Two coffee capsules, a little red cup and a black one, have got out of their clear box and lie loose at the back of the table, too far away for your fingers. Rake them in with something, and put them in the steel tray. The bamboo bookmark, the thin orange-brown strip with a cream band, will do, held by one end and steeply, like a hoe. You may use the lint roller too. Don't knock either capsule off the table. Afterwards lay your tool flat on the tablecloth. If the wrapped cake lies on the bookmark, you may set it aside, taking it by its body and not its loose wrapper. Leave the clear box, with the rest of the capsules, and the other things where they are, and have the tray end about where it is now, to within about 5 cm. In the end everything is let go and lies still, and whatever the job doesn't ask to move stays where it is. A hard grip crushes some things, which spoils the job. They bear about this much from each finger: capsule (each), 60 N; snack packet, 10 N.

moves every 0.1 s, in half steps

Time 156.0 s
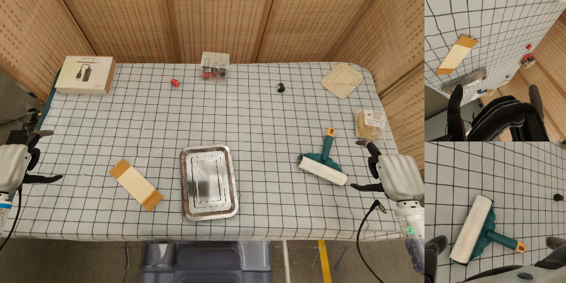C566 R597635293463581546502452587104e615562217 L394631296568558545484452586101e379561218

R519524527489504489480
R539548552476508479479
R543554565473508476475
R545556563473508476484
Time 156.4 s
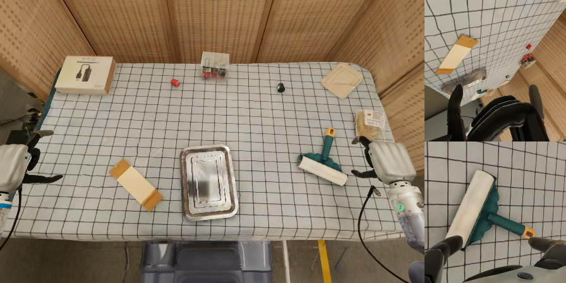C566 R605644303478592533500466594071e614561225 L394631296568558545484452586101e379561218

R545558563471510475478
R543558565471510475484
R538558565473510479476
R540558565471510478483
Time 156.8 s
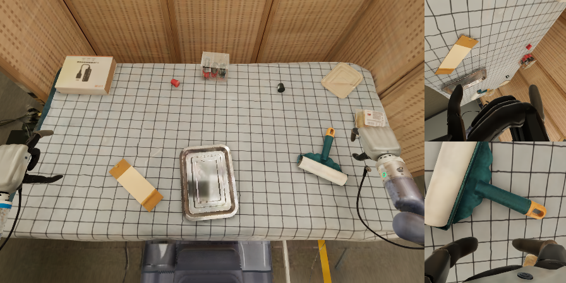C566 R615656316499599514502486599035e609561238 L394631296568558545484452586101e379561218

R535552559474508481482
R529548551477508483488
R520536531483506489493
R506524520491504494500
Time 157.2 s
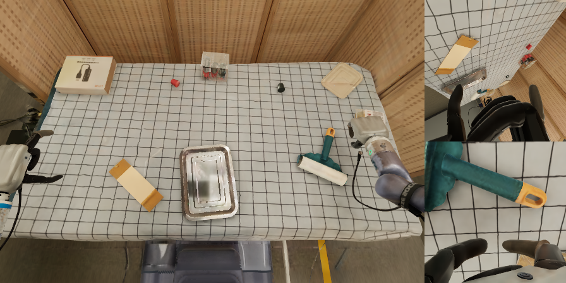C566 R621664325511599501506499600016e602565249 L394631296568558545484452586101e379561218

R504512507
R499506501
hold
hold
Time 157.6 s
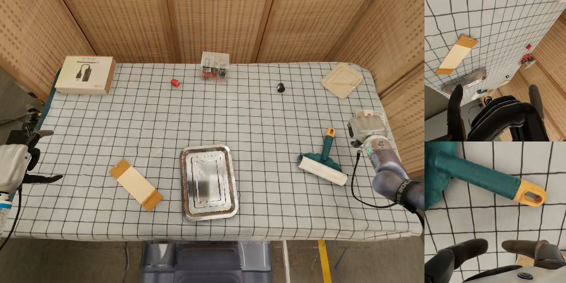C566 R622664326512599500507499600015e601566250 L394631296568558545484452586101e379561218

R496502499
R496502499
hold
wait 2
R500528500
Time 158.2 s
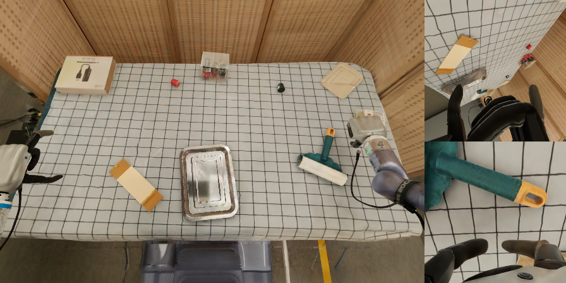C566 R621665326512599500507499600015e600567250 L394631296568558545484452586101e379561218

R500554500
R496564499
R492556503
R476532519499500496500
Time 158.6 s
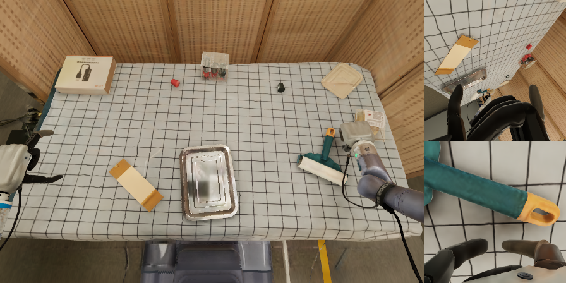C566 R620676327513599499507500600015e596577251 L394631296568558545484452586101e379561218

R459514530
R438502540501500496500
R433500538501500493500
R414504528499500496500
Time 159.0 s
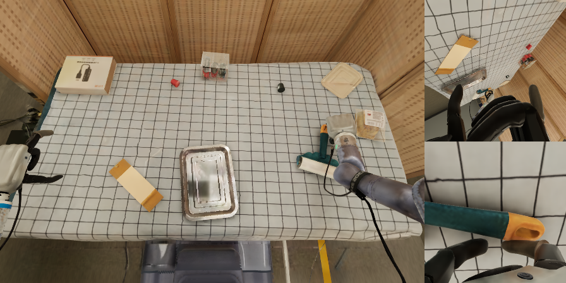C566 R609676335519598500507499600015e588580257 L394631296568558545484452586101e379561218

R407508518497500497500
R401510507497500497500
R398512496497500497500
R394516480496500499500
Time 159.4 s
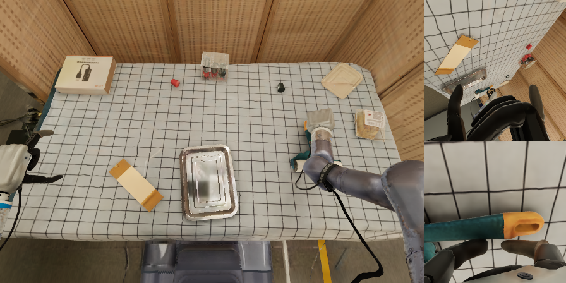C566 R596675338525597500507498600014e580581262 L394631296568558545484452586101e379561218

R394518469496498499500
R398522456496498499500
R400522447493498499500
R409522436493498499500
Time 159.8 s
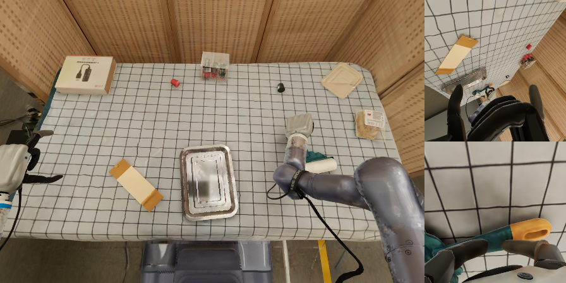C566 R575676330530595499506499600014e570584265 L394631296568558545484452586101e379561218

R416520429494500497500
R445500436500502492500
R453498434501500493500
R464500434500500494500
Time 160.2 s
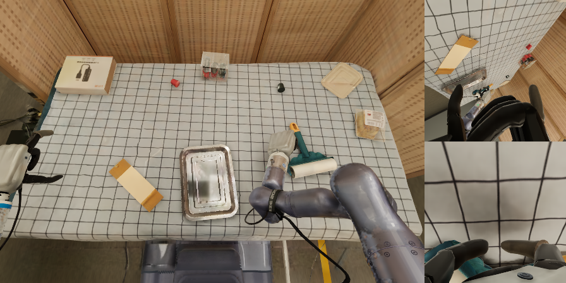C566 R563677316534594498506500600014e563589264 L394631296568558545484452586101e379561218

R471498438499500493500
R485476458
R490456473
R498446490503502494512
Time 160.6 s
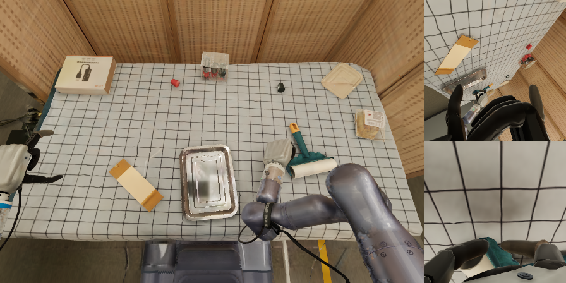C566 R560672307537593497506501600014e561589264 L394631296568558545484452586101e379561218

R497452492501502493512
R491468486500500492524
R491476483500500489522
R488482478500500489530
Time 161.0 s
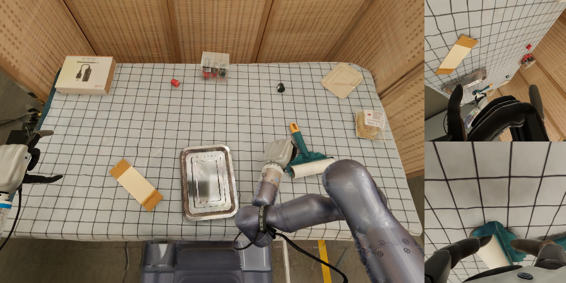C566 R558666304544590497506500600039e559588265 L394631296568558545484452586101e379561218

R487484479500500489523
R494490489500500494512
R497496497500502500505
hold
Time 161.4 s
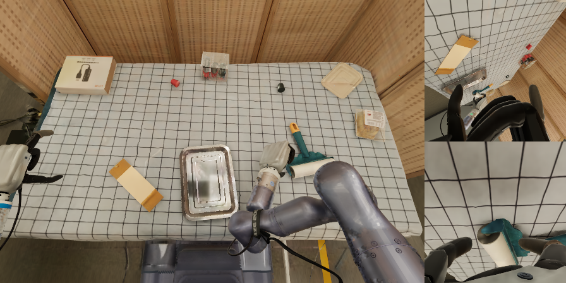C566 R557664302547588497506500600053e556588265 L394631296568558545484452586101e379561218

hold
hold
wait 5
R517502522504514513508
R533504546512528525508
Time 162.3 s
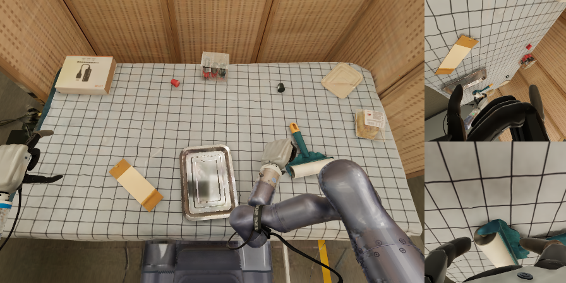C566 R559664305541591496513498599056e558587265 L394631296568558545484452586101e379561218

R544504555513534530509
R539506552512534531508
R540506553512536531509
R540506553512536531508
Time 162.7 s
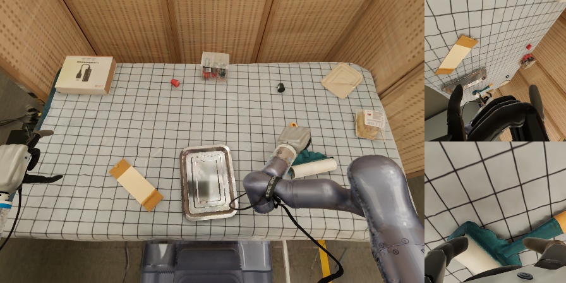C566 R567665317520598497539495592063e566585265 L394631296568558545484452586101e379561218

R540506553512534531509
R540506553512534531508
R540510550512532528510
R536514549512528525508
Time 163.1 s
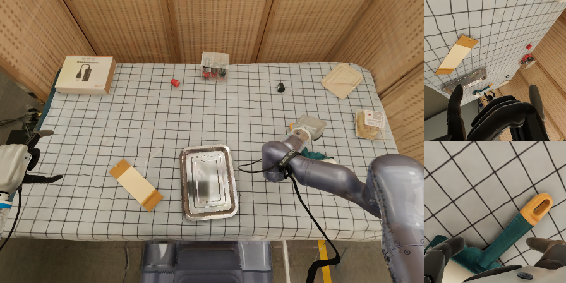C566 R576666328499600504560497580071e570583265 L394631296568558545484452586101e379561218

R530522541506516517505
R524528532502508510500
R510528518500504506500
R503518511
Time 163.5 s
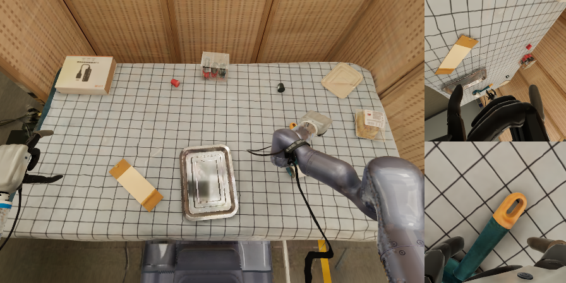C566 R581670334494600506565499576072e569585265 L394631296568558545484452586101e379561218

R497510506
R497504500
R496504499
R496504499
R496502499
R496502499
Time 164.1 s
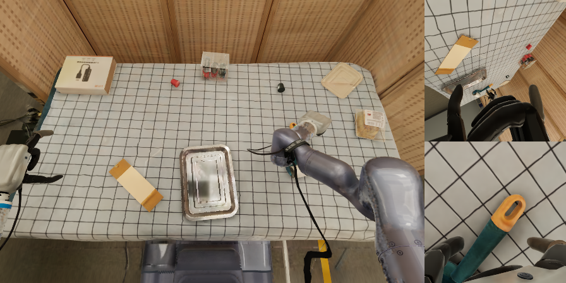C566 R581671334493600506565500576072e568585264 L394631296568558545484452586101e379561218

R496502499
hold
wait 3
R500506500
R500512500
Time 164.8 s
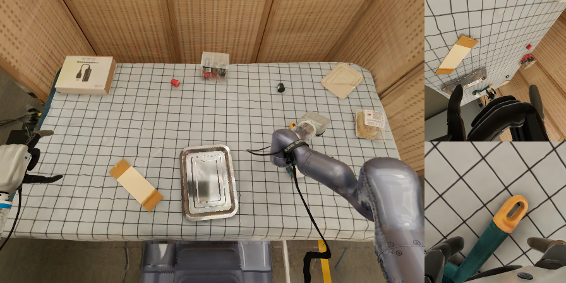C566 R580672334493600506565500576072e567586264 L394631296568558545484452586101e379561218

R500514500
R501512501
R501512501
R499512501
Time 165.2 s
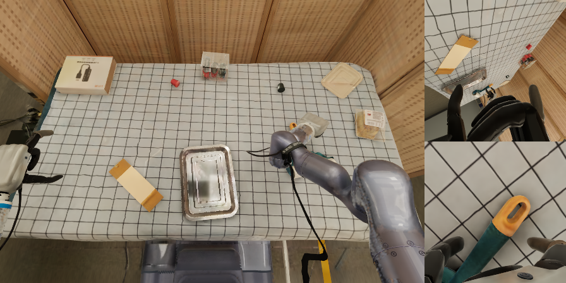C566 R580674334493600506565500576072e566588264 L394631296568558545484452586101e379561218

R499514501
R499514501
R500508500
R499506501
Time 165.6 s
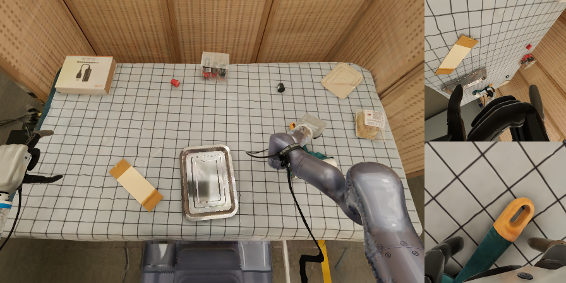C566 R580677334493600506565500576072e564589263 L394631296568558545484452586101e379561218

R501506501
R501508501
R501506501
R499506501
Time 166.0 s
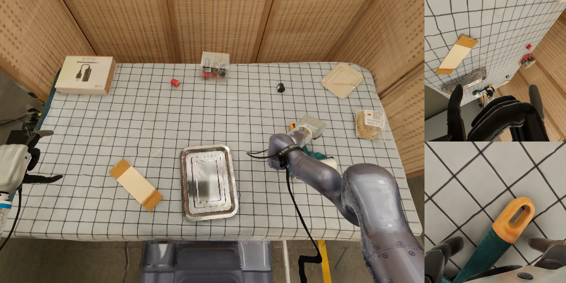C566 R580678334493600506565500576072e563590263 L394631296568558545484452586101e379561218

R499506501
R500508500
R501506501
R500508503
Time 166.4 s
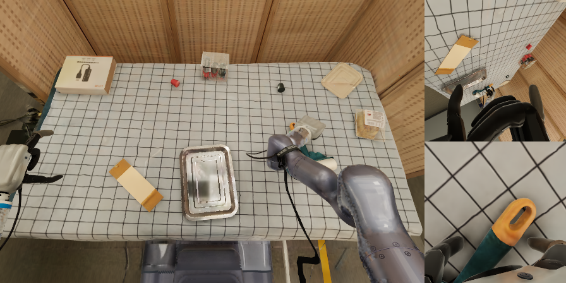C566 R581679334494600506565499576072e562591263 L394631296568558545484452586101e379561218

R500500500
R500500500
R504502501
R507500501
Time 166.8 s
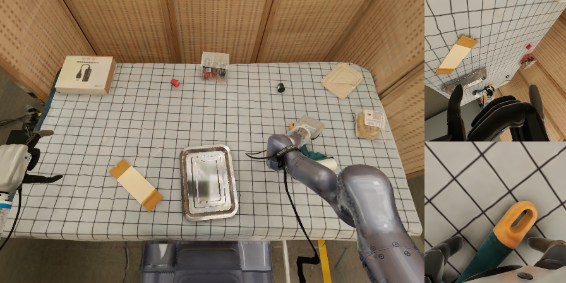C566 R580679334493600506565500576073e561591263 L394631296568558545484452586101e379561218

R492496500500500497500
R479492499
R455496495497494497496
R446500489497492497500
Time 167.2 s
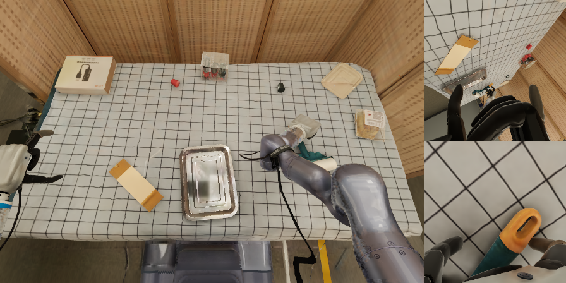C566 R574678334495600505563499578073e558591263 L394631296568558545484452586101e379561218

R433502482497492497495
R429500478497492497500
R455500486
R460500481499496499500
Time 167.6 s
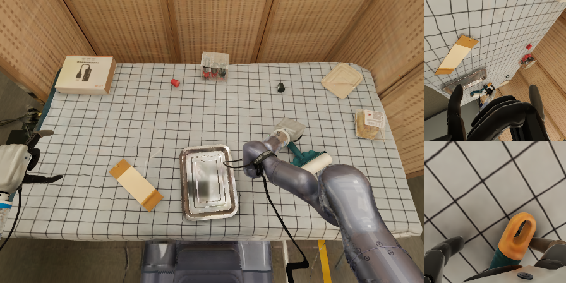C566 R563678330497600503559499580071e554592263 L394631296568558545484452586101e379561218

R452498472499494496500
R457502481497494497500
R463502475497494497491e480494503
R463498466499494496491e482494504
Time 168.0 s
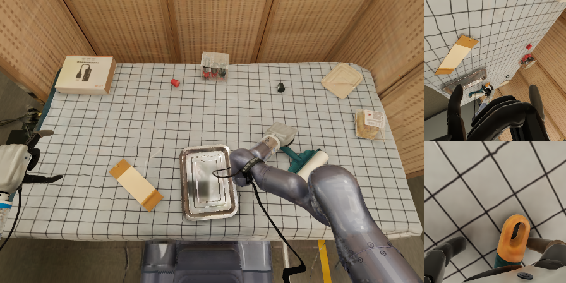C566 R554678325499600502556499583063e550592263 L394631296568558545484452586101e379561218

R466500472497494497500
R476500476499496499496
R477500475499496499500
R477502475
